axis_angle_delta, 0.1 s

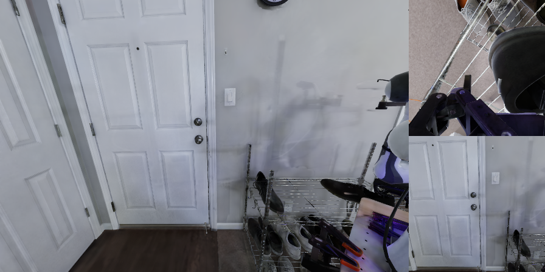R 19 -600 -94, -15 -24 -96, 99 -12 -12, 68. Camera 144 553 473, 79 -55 -27, -58 -81 -4

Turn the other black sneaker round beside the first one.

position: 0.3 -0.3 -0.6; rotation: -0.56 -0.83 -0.02 2.5; gripper: 6.4
